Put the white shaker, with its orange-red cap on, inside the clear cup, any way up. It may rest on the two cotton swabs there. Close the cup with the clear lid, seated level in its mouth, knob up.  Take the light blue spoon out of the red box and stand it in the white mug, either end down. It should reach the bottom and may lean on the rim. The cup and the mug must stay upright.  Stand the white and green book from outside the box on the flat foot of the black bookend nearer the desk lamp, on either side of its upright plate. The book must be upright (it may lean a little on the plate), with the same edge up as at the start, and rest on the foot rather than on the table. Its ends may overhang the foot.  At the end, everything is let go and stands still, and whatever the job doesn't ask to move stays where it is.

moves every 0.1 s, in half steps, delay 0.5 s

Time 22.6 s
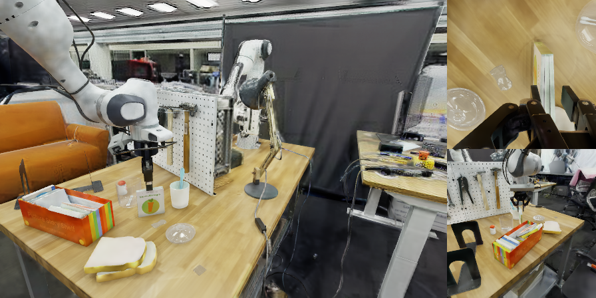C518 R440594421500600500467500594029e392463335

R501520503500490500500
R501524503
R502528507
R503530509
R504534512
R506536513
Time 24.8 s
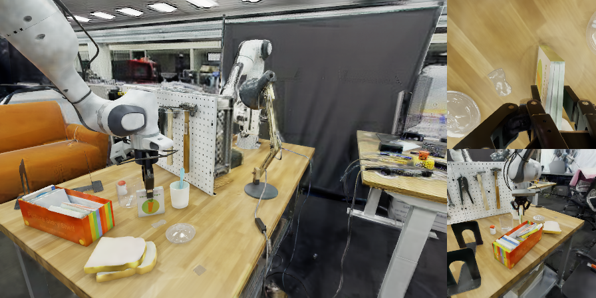C518 R441602421500600500461500592029e393466338

R497498495
R497498495
R497498495
R497498495
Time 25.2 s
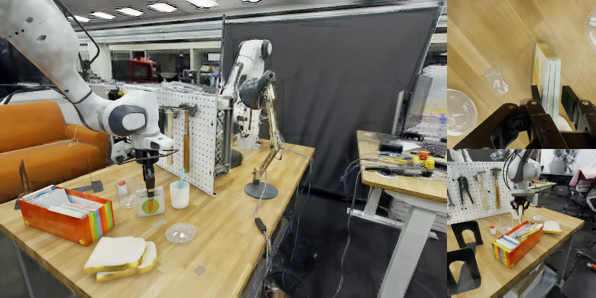C518 R441601421500600500461500592029e393467338

R497498495
R497498495
R497498495
R497498495
R499498496
R499498496
R499498497
hold
R499498497500500500470
R501498498500500500470
R501498498500500500474
R501496498500500500482
R501496498500500500483
R501496498500500500483
R501498498
R501498498
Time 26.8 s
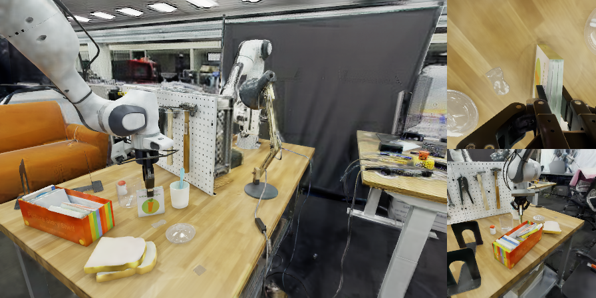C518 R441601421500600500461500592017e393466338

R500498500
hold
R500474500
R500452500
R497412501
R496380499
R478354503
R460342508497498495490
R425360517497470495490
R399384525498444493490
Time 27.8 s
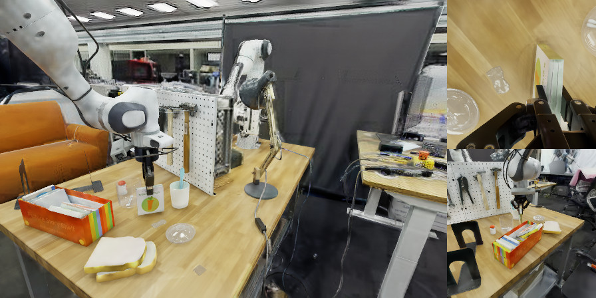C518 R440597422498600500462499592017e393463336

R374420536498424493490
R358448545499414496490
R352466552499412496490
R351474556499412496490
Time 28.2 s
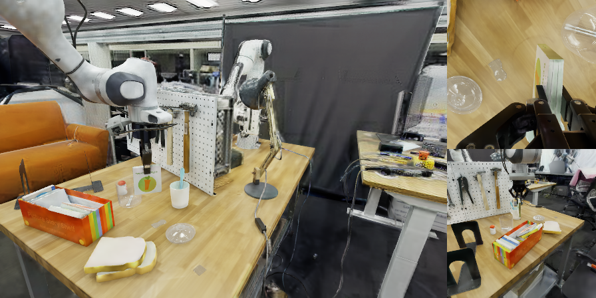C518 R436574424497600501458498591017e390455329

R355474561500412494490
R356470566500412494490
R358468571500414494490
R357470575502414494490
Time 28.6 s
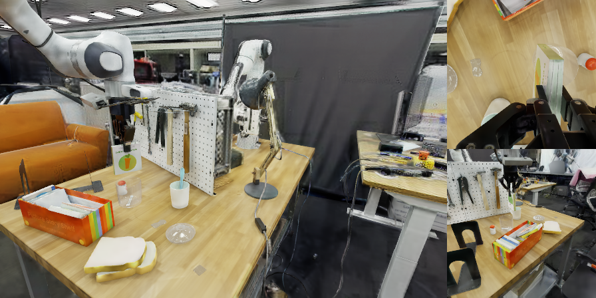C518 R414562430497600500425498567017e384450323

R357474581502414494490
R358482585502414494490
R361496587499410496490
R363510589499408496490
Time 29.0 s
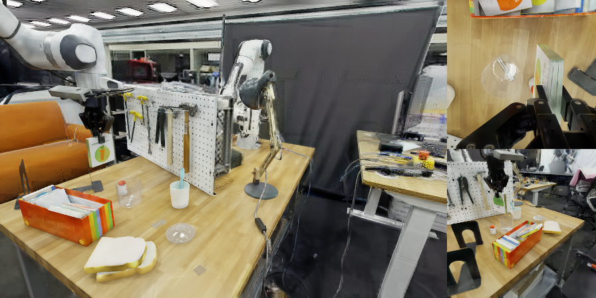C518 R389557436498600500404498527017e379450324

R380548587501420496490
R394584583501434496490
R428632571501458496490
R453666560501478496490
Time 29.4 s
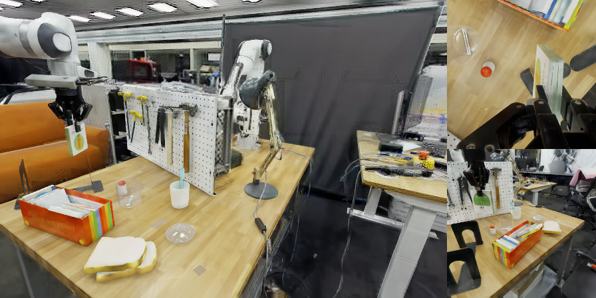C518 R366550442498600500402498483017e375452327

R478682552503490497490
R491686546505496497490
R497658541505498497490
R497630539507498498490
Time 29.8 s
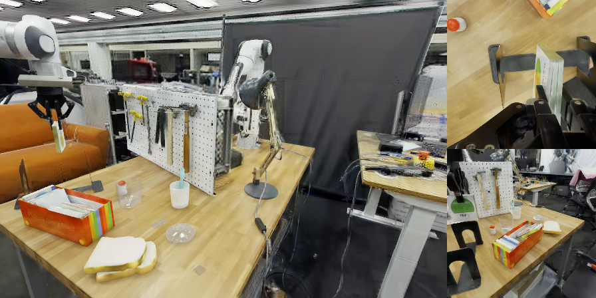C518 R348556448499600498414498448017e371460334

R500596538507498498490
R500572538507500498490
R501548536508500496490
R501532534508500496490
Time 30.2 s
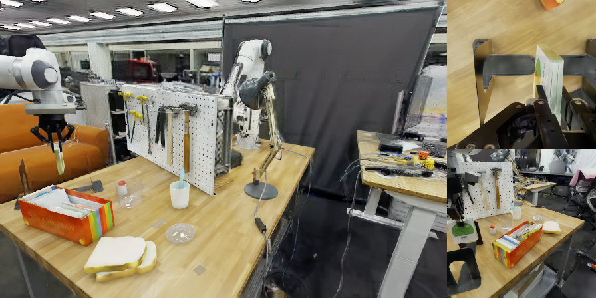C518 R346581450499600497416497445017e369470342

R502524532508500496490
R500520532508500496490
R501520530508500496490
R501522530506500496490
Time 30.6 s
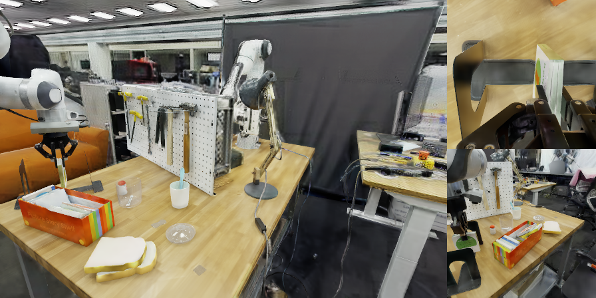C518 R345592451498600497417497445017e369476346

R501522523
R500518519
R498510512
R498502506
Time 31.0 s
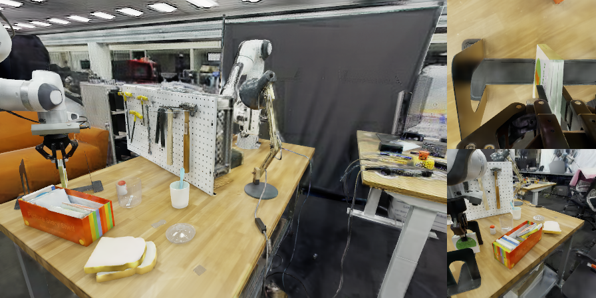C518 R345592452499600498417498445017e369477346

R499496502
R501494498
R504494495
R504496493
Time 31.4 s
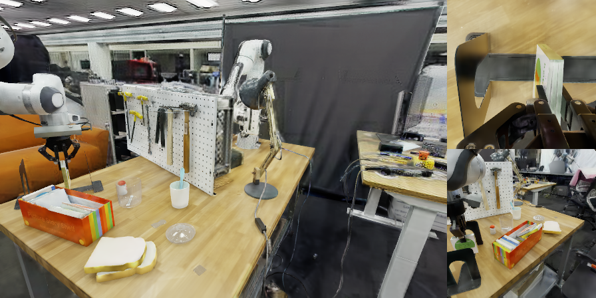C518 R346595455500600499417500444017e368480348

R503496492
R501496492
R501496492
R501496492
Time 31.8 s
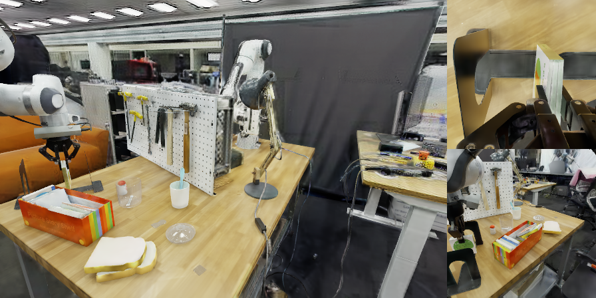C518 R345595456500600500417500445017e368481348

R501496492
R501496492
R501496492
R501496492
R500498494
R500498494
R499498496
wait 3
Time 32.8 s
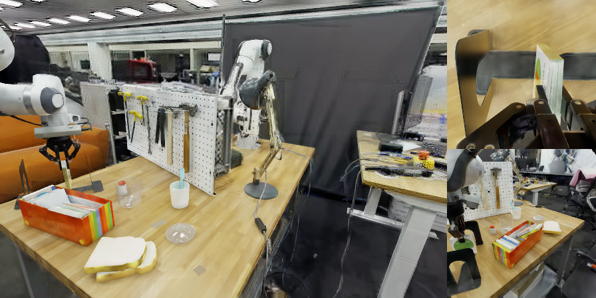C518 R345595455501600500417500445017e368481348

hold
hold
R501506503
R503512503
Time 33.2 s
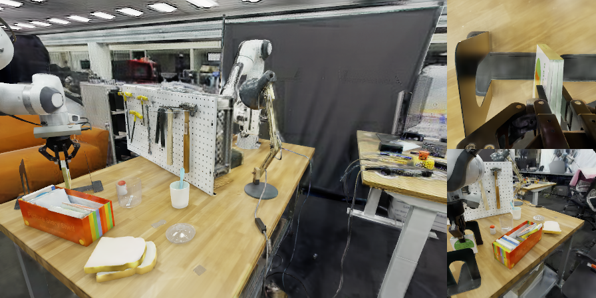C518 R346595455501600499417500445017e368480348

R503512503
R506518506
R508522509
R507520511
R504524512
R504528514
R503528516
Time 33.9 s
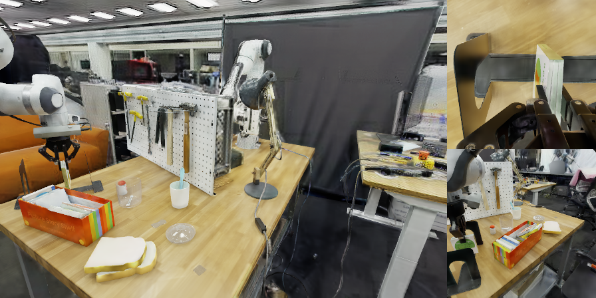C518 R346595454501600499417500445017e368480348

R503532516
R503534518
R502530520
R499526521506498502490
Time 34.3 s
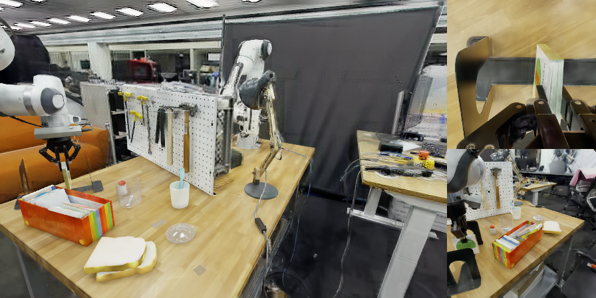C518 R347596454501600498416500445017e368480348

R499522523506498502490
R499518523506498502490
R499518523506498502490
R501516523506498502490
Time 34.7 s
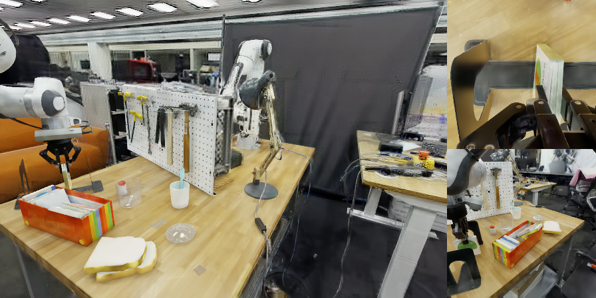C518 R347598453501600497416499445017e368481348

R500516519
R501512517
R500506513
R499500510
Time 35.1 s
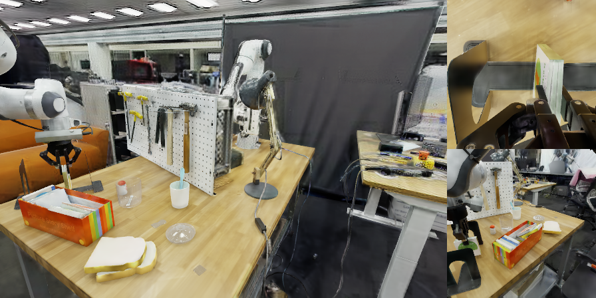C518 R347599453501600498416499445017e368482349

R498498506
hold
hold
R499498496
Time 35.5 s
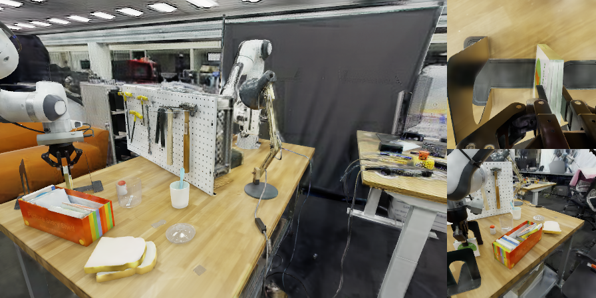C518 R347601455500600499416500445017e369483349

R499498496
R499498496
R499498496
R499498496
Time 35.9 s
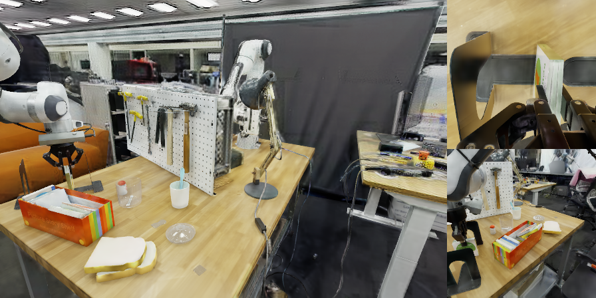C518 R347601456500600500417500445017e369484350

R499498496
R499498496
R499498496
R499498496
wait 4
R501498498500500500514
R501498498500500500513
R501498498500500500513
R501498498500500500505
hold
hold
hold
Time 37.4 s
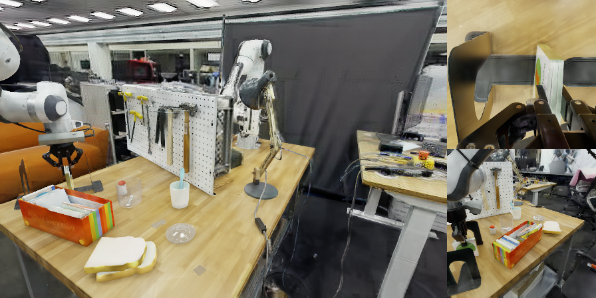C518 R347601456500600500417500444025e369484350

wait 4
R501478498
R501456498
R503414499
R503382497
R525358496
R547348492
R592394491
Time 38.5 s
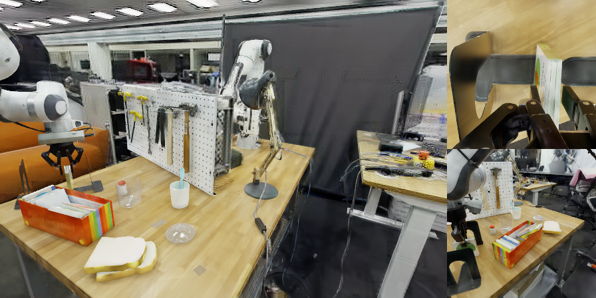C518 R347599456500600500417500444030e369482349

R628444488
R651506489
R657550489
R652572494
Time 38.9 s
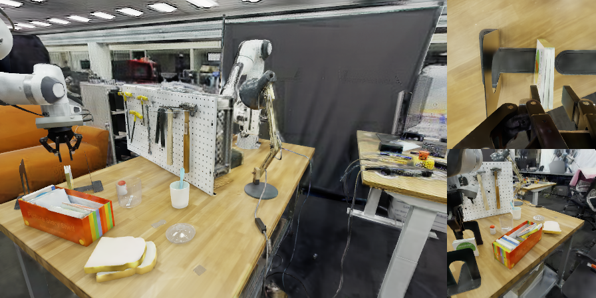C518 R349580457502600500417501444030e370475345

R645578502503500505500
R631590512504500506500
R621600517504500506500
R583604522506500506500
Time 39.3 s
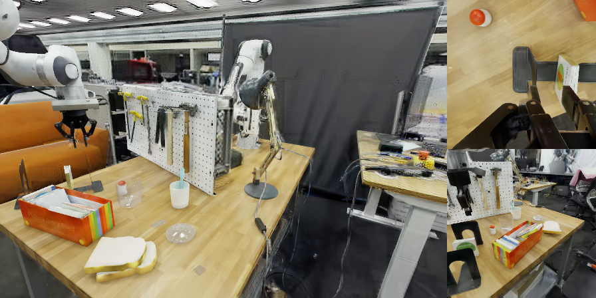C518 R371573455503600499417501445030e378470342

R551604525507500504500
R520590530507498504500
R502576532508498503500
R497550535508500503500
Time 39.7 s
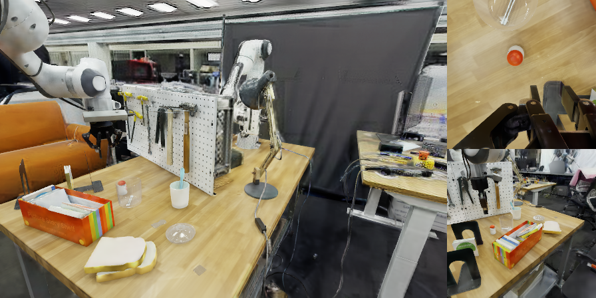C518 R394583452502600497417500445030e386472343

R497530535508500503500
R499516534506500502500
R499512534506500502500
R498512531506500502500
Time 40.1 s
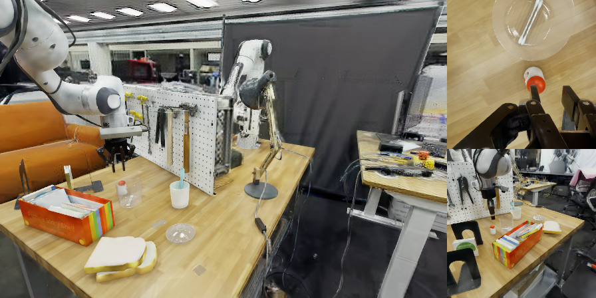C518 R401596451501600497417499444030e390477346

R497514527
R499516523
R501514517
R503508511
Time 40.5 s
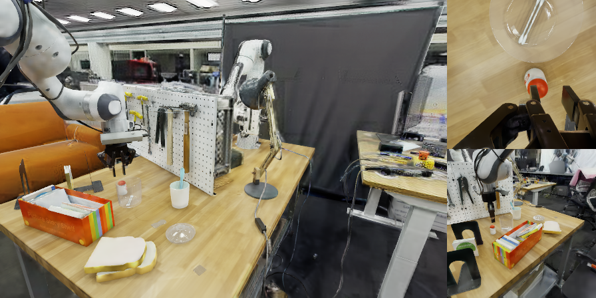C518 R401598452500600497417499444030e390480347

R502502507
R501496503
R501494498
R501496496
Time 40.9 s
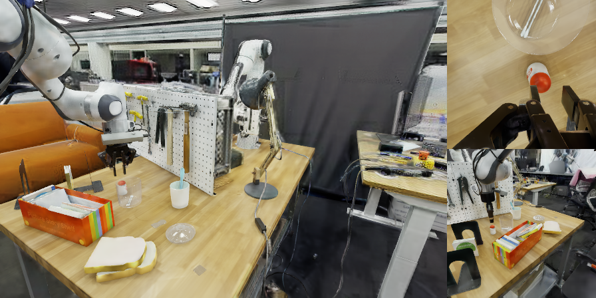C518 R401599455499600499417499444030e390482348

R500496494
R500498494
R500498494
R500498494
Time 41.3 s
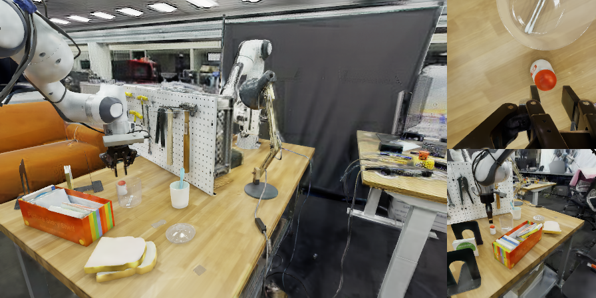C518 R401600456500600500417499444030e390483348

R500498494
R500498494
R500498494
R500498494
R500498494
R499496496
R499496496
R499496497
R499496497
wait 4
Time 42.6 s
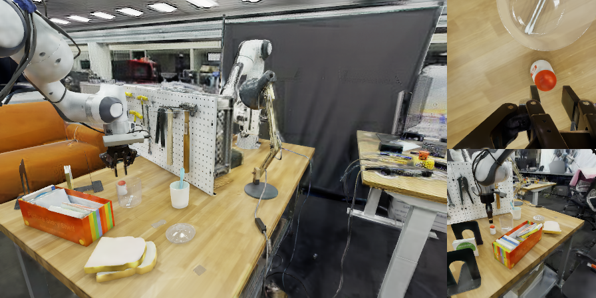C518 R401600456500600499417499444030e390483348

hold
R499522502500500500521
R500542500500500500521
R500560500500500500518
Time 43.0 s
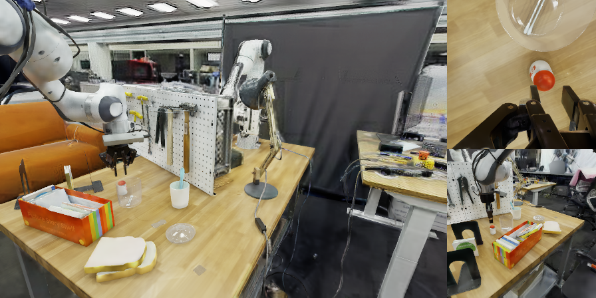C518 R401600455500600499417499444030e390482348

R501572504503500499509
R502570507
R501564509
R503544511
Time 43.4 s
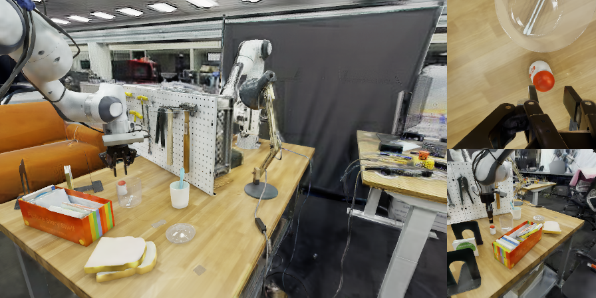C518 R401600455500600499417499444043e390483348

R502528513
R502516513
R503512516
R503510516
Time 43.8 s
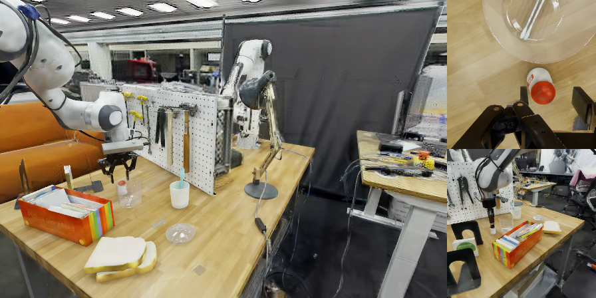C518 R400609454499600500417499444052e390485349

R504512514
R502510513
R503510509
R502506507
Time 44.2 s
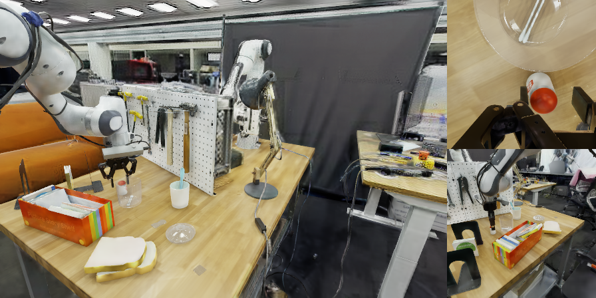C518 R400611454499600500417499444052e390487350

R503502503
hold
R501496498
R499496496
R499496496
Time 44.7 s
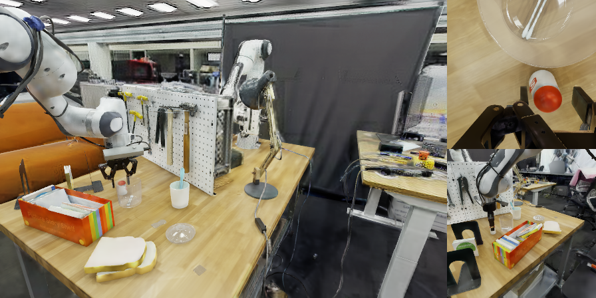C518 R400612455500600500417500444052e390489351

R500496494
R499496496
R499498496
R499496496
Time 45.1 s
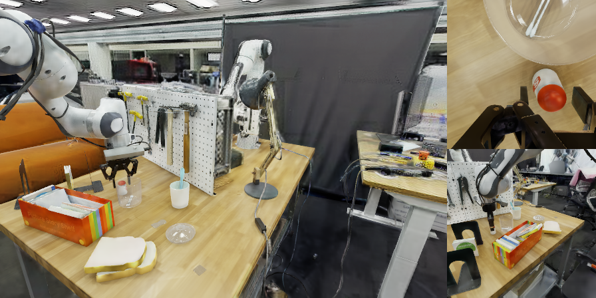C518 R401612456500600501417501444052e390490351

R499496496
R499496496
R499496496
R499496497
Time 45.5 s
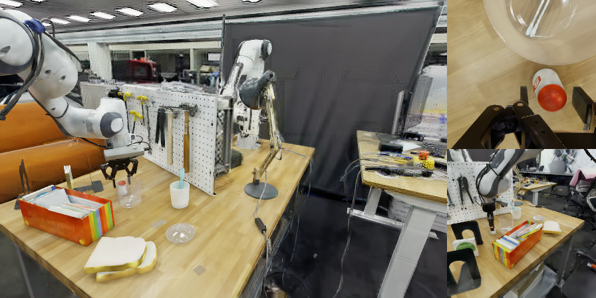C518 R401613456500600500417500444052e390490351

R499496497
R499496497
R499496497
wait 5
R499502497499500502460
R499502497499500502460
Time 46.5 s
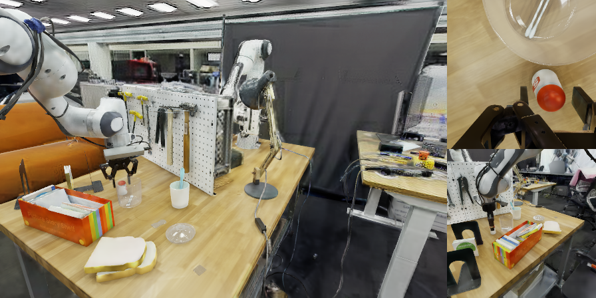C518 R401612456500600500417500444052e390490351

R499502497499500502460
R499500497499500502461
R498500499500500500470
R498500499500500500470
R498500499500500500470
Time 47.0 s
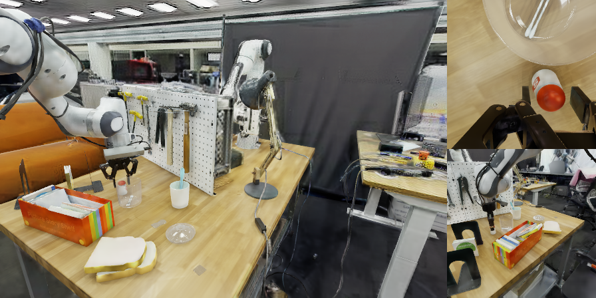C518 R401612455500600500417500444038e390489351

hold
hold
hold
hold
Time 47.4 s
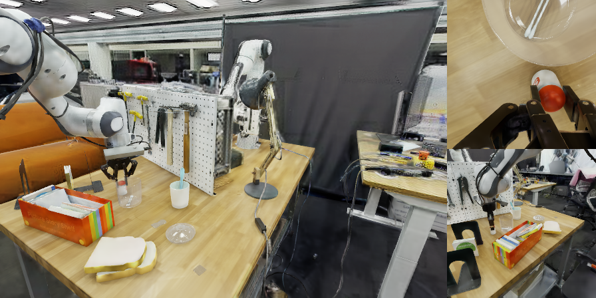C518 R401612455500600500417500444030e390488350

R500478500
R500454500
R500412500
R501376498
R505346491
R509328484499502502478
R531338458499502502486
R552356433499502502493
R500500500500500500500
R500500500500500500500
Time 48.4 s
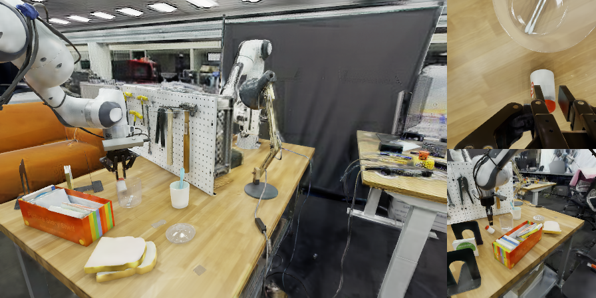C518 R401598456501600500417501444013e390481347

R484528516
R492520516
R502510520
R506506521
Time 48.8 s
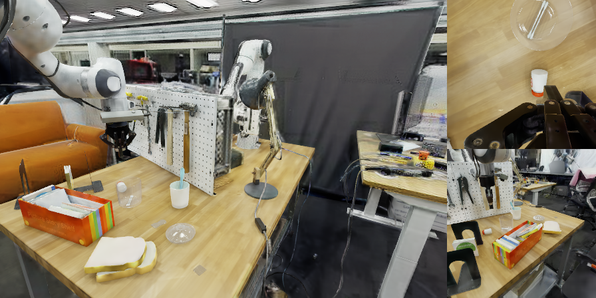C518 R406576452502600500416502446000e390470341

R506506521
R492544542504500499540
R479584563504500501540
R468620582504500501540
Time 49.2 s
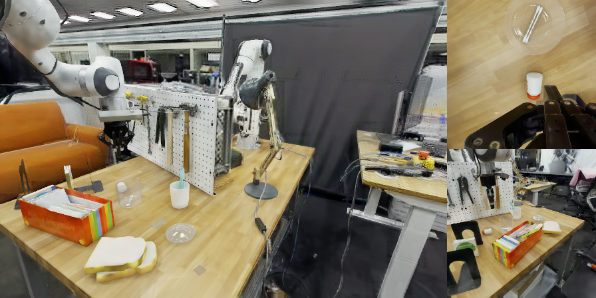C518 R403578451501600498417500445000e390469341

R460644594506500502539
R465634592506500500530
R473614586506500500521
R487584570506500500512
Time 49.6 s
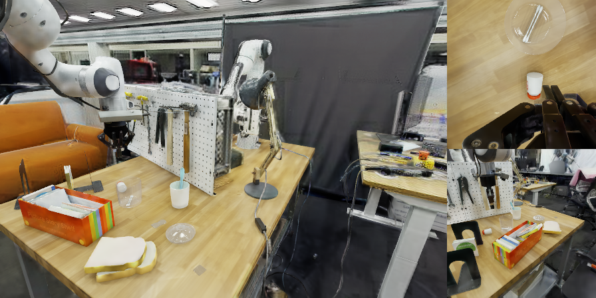C518 R403581452501600498417500445012e389473343

R496562556506500500500
R503536541
R504518531
R503506524
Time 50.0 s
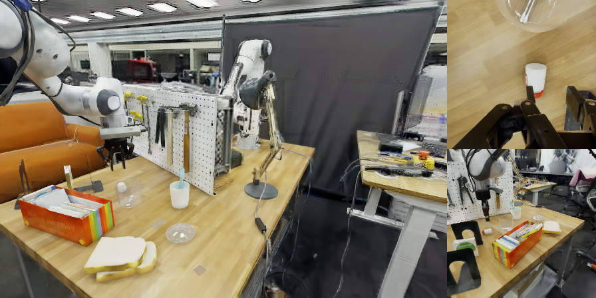C518 R396600460500600498417499445048e388487350

R502502520
R499502515
R499504510
R500506506
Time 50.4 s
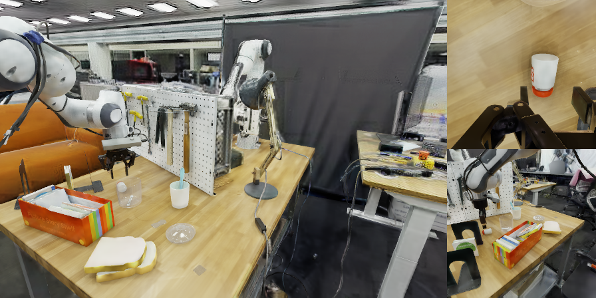C518 R395607465500600500417500445051e388497353

R501504503
hold
hold
hold
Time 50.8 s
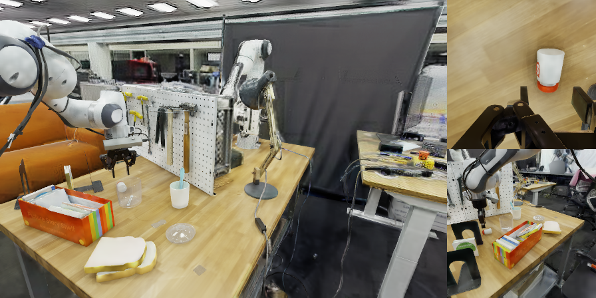C518 R396607467500600501417501445051e388499354

hold
hold
hold
hold
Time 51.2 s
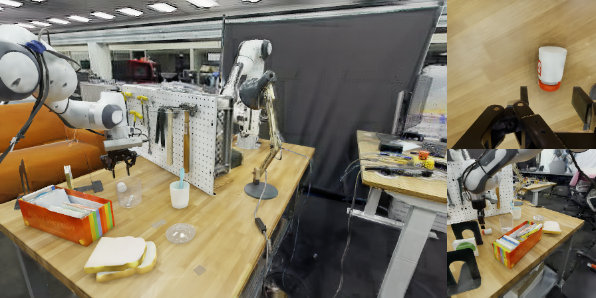C518 R395608468500600501417501445051e387501354

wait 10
R497516489
R496530482498502499500
R495538477497504501500
R496530486
R497528497
R497526503
R497528508
R497530509504504499500
